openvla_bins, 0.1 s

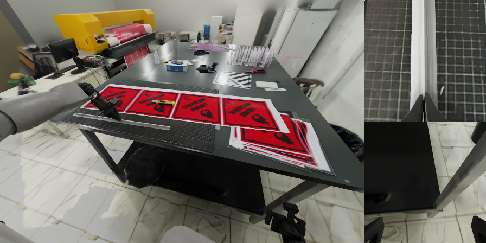R 459 431 606, 37 -5 93, 92 14 -36, 89. L -365 -13 743, 58 67 46, -21 67 -71, 3. Base. Head 24 42. Camera 510, -1 -74 -68

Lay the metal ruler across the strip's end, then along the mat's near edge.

128 128 128 128 128 128 253 129 124 124 126 126 129 0 128 128 128 128 128
